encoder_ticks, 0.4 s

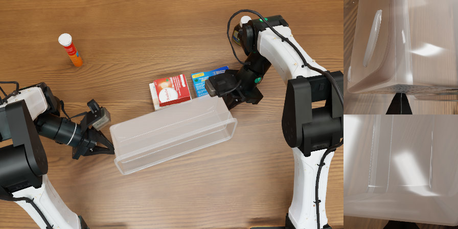R joints 10 134 105 -86 -26 -102, 341 -120 62, -42 38 -83, 89 34 -29, 0. L joints 16 118 63 -73 44 91, 238 192 60, -24 -80 -55, -78 -19 60, 0. Camera 28 37 923, 33 -1 -94, -3 -100 0
2157,3571,3244,1069,1750,885,0,2233,3394,2767,1222,2552,3081,0

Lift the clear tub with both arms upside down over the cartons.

2167,3553,3233,1076,1733,898,0,2218,3372,2761,1236,2571,3063,0
